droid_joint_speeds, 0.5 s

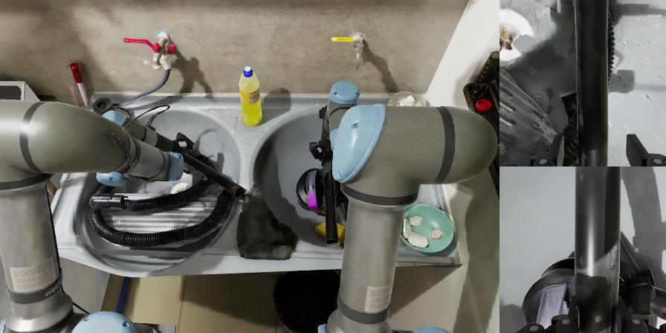R joints 89 -54 103 -137 -89 -1, 606 -178 -39, 0 1 -100, -1 -100 -1, 31. L joints 87 -53 115 -164 -123 -59, 584 264 -27, 17 -55 -82, 75 -47 47, 59. Camera -109 -12 996, 55 7 -83, 6 -100 -5

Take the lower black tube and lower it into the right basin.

[0.00, 0.11, 0.01, -0.11, 0.00, 0.00, 0.99, -0.06, 0.12, -0.03, -0.13, 0.01, -0.09, 0.31]
